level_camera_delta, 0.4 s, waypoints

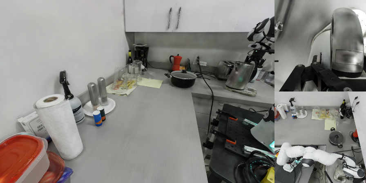R 1018 290 988, -7 100 3, 16 4 -99, 68. Camera 494, 0 48 88, 100 -1 0

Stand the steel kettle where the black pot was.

R503497499500500500501
